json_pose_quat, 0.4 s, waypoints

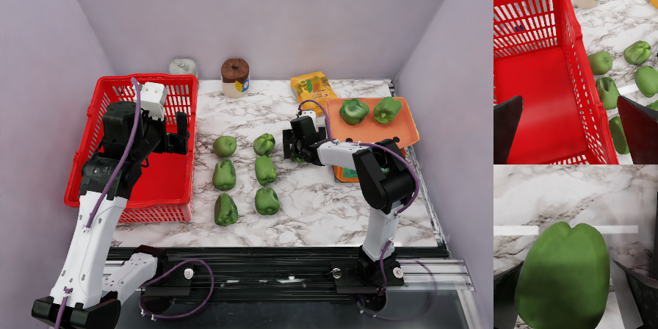R 429 -159 24, 70 -7 -71, 3 -99 12, 92. L 291 245 338, 88 -20 -44, -22 -98 0, 104. Camera -159 45 959, 49 0 -87, 0 -100 0
{"right": {"position": [0.429, -0.159, 0.024], "rotation": [0.052, 0.925, 0.037, 0.375], "gripper": 0.092}, "left": {"position": [0.291, 0.245, 0.338], "rotation": [0.059, 0.842, -0.093, 0.528], "gripper": 0.104}}

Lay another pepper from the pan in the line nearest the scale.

{"right": {"position": [0.377, -0.161, 0.111], "rotation": [0.080, 0.934, -0.006, 0.347], "gripper": 0.094}, "left": {"rotation": [0.059, 0.843, -0.093, 0.527]}}
